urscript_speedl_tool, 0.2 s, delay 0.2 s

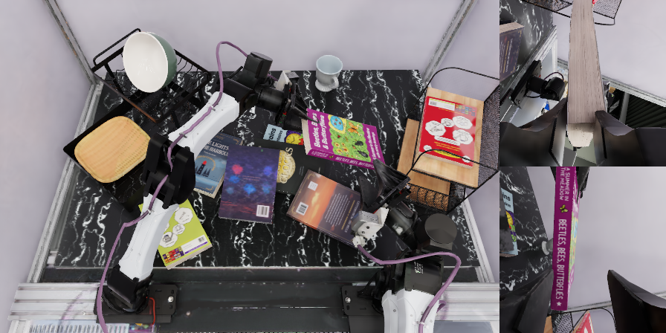R 257 724 400, -62 -6 78, 26 -95 14, 58. L 145 741 554, 94 27 -20, 31 -93 18, 23. Camera 975, -1 86 50, 100 1 0

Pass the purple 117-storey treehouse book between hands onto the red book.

speedl(in_tool([0.000, 0.000, 0.000, 0.00, 0.00, 0.00]), a=5) # right
rq_move(82) # right
speedl(in_tool([0.002, -0.005, 0.004, 0.01, 0.00, -0.01]), a=5) # left
rq_move(255) # left
